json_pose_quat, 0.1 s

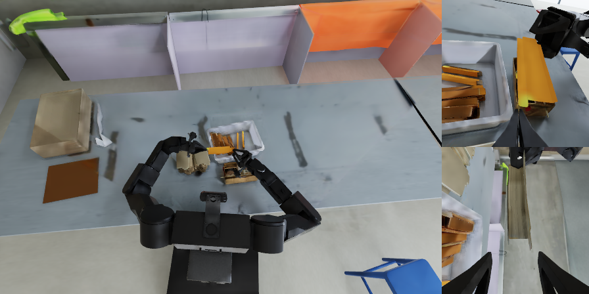R 456 -81 214, 60 80 -2, 2 1 100, 46. L 467 82 215, 6 -94 -32, -98 -13 17, 0. Camera -170 -38 1333, 51 3 -86, 6 -100 1
{"right": {"position": [0.456, -0.081, 0.214], "rotation": [0.219, 0.226, 0.677, 0.665], "gripper": 0.046}, "left": {"position": [0.467, 0.082, 0.215], "rotation": [0.434, 0.643, -0.499, 0.386], "gripper": 0.000}}

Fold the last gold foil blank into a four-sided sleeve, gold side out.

{"right": {"position": [0.458, -0.077, 0.222], "rotation": [0.225, 0.229, 0.672, 0.667]}, "left": {"rotation": [0.435, 0.643, -0.498, 0.387]}}
